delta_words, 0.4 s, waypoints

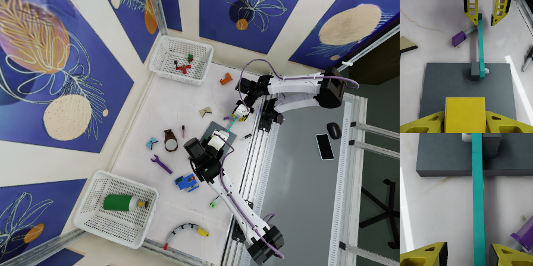R 214 797 275, -37 74 -56, -83 1 56, 27. L 79 669 125, 39 66 64, 85 0 -52, 22. Camera 847, -1 97 23, 100 1 0

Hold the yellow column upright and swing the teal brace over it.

R left 10 down 16 near 1 tipaway 1 tipleft 1 open 1 L right 0 tipaway 0 close 22
